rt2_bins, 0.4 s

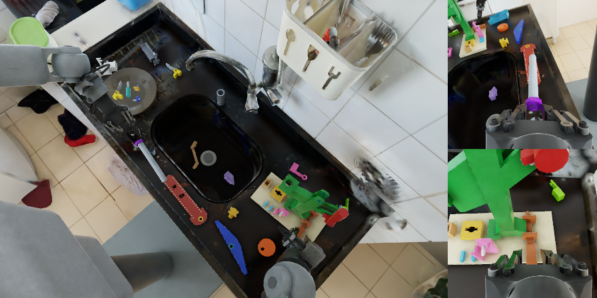R 492 -291 223, 52 6 -86, 10 -100 -1, 33. L 309 276 261, 2 -76 -65, -97 15 -20, 27. Camera 293 -157 1080, 23 25 -94, 73 -68 0

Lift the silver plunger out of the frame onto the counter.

0 128 128 128 128 128 128 158 125 150 105 120 148 147 254
